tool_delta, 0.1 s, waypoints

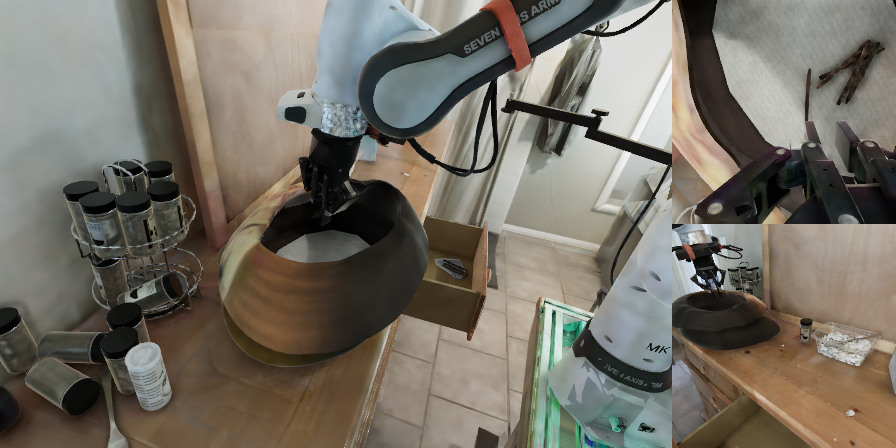R -4 338 571, -10 99 13, 63 16 -76, 19. Camera 789, 3 53 85, 100 -6 0

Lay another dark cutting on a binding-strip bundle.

R484495549499500502501
